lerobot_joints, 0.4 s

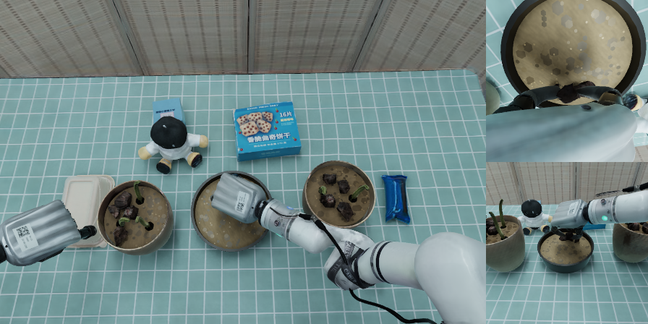R joints 76 -88 -2 -75 -69 39 -26, 453 -11 71, 23 -8 -97, 35 94 0, 18, tips 2 106 117, -9 126 142, -13 84 77, -31 89 70, -47 89 61. L joints -64 -47 39 -87 107 75 -2, 349 306 189, 0 0 -100, 50 -87 0, 34, tips -2 92 126, 15 123 152, 17 85 87, 30 82 75, 47 84 65. Camera 220 -23 861, 39 0 -92, -3 -100 -1
{"right_j1.pos": 76.5, "right_j2.pos": -88.4, "right_j3.pos": -2.2, "right_j4.pos": -75.3, "right_j5.pos": -68.9, "right_j6.pos": 39.3, "right_j7.pos": -26.0, "right_grip.pos": 17, "right_thumb_x.pos": 1.5, "right_thumb_y.pos": 105.9, "right_thumb_z.pos": 117.2, "right_index_x.pos": -8.5, "right_index_y.pos": 125.6, "right_index_z.pos": 141.7, "right_middle_x.pos": -13.0, "right_middle_y.pos": 83.7, "right_middle_z.pos": 76.8, "right_ring_x.pos": -31.0, "right_ring_y.pos": 89.0, "right_ring_z.pos": 70.1, "right_little_x.pos": -47.4, "right_little_y.pos": 88.5, "right_little_z.pos": 60.9, "left_j1.pos": -64.5, "left_j2.pos": -47.3, "left_j3.pos": 38.7, "left_j4.pos": -86.7, "left_j5.pos": 107.4, "left_j6.pos": 74.8, "left_j7.pos": -2.2, "left_grip.pos": 35, "left_thumb_x.pos": -1.7, "left_thumb_y.pos": 92.4, "left_thumb_z.pos": 126.3, "left_index_x.pos": 14.6, "left_index_y.pos": 122.8, "left_index_z.pos": 151.6, "left_middle_x.pos": 16.6, "left_middle_y.pos": 84.5, "left_middle_z.pos": 86.8, "left_ring_x.pos": 29.6, "left_ring_y.pos": 81.8, "left_ring_z.pos": 74.7, "left_little_x.pos": 47.0, "left_little_y.pos": 84.3, "left_little_z.pos": 65.4}

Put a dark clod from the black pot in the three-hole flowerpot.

{"right_j1.pos": 86.9, "right_j2.pos": -80.2, "right_j3.pos": 3.2, "right_j4.pos": -91.3, "right_j5.pos": -45.6, "right_j6.pos": 40.5, "right_j7.pos": -39.2, "right_grip.pos": 0, "right_thumb_x.pos": 1.5, "right_thumb_y.pos": 105.9, "right_thumb_z.pos": 117.3, "right_index_x.pos": -8.5, "right_index_y.pos": 125.6, "right_index_z.pos": 141.7, "right_middle_x.pos": -13.0, "right_middle_y.pos": 83.7, "right_middle_z.pos": 76.8, "right_ring_x.pos": -31.0, "right_ring_y.pos": 89.0, "right_ring_z.pos": 70.1, "right_little_x.pos": -47.3, "right_little_y.pos": 88.6, "right_little_z.pos": 60.8, "left_j1.pos": -64.5, "left_j2.pos": -47.3, "left_j3.pos": 38.7, "left_j4.pos": -86.7, "left_j5.pos": 107.4, "left_j6.pos": 74.8, "left_j7.pos": -2.2, "left_grip.pos": 40, "left_thumb_x.pos": -1.7, "left_thumb_y.pos": 92.5, "left_thumb_z.pos": 126.1, "left_index_x.pos": 14.6, "left_index_y.pos": 122.4, "left_index_z.pos": 151.5, "left_middle_x.pos": 16.6, "left_middle_y.pos": 84.5, "left_middle_z.pos": 86.8, "left_ring_x.pos": 29.6, "left_ring_y.pos": 81.8, "left_ring_z.pos": 74.7, "left_little_x.pos": 47.0, "left_little_y.pos": 84.3, "left_little_z.pos": 65.4}
